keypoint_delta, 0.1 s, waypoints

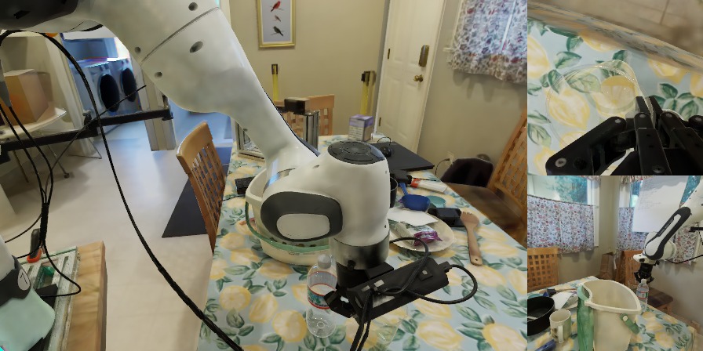R 156 485 376, 14 99 6, -94 15 -32, 2. Camera 598, -2 44 90, 100 5 0

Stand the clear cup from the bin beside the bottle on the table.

R510518499500500501508500503
